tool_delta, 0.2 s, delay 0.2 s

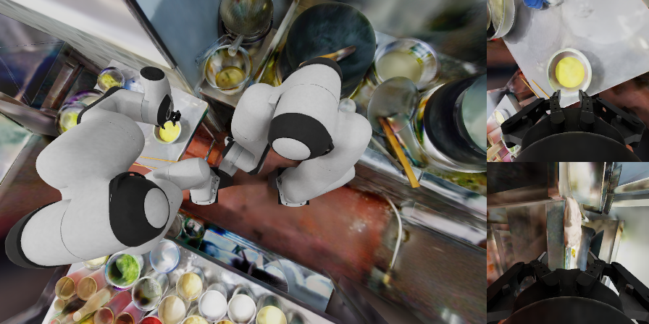R 5 819 305, 42 36 83, 13 -93 34, 85. L -434 726 283, -36 92 -17, 81 40 44, 41. Camera 864, -7 99 12, 100 7 0

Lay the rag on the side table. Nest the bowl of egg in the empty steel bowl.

R510503502497501505501 L504544497498502510501
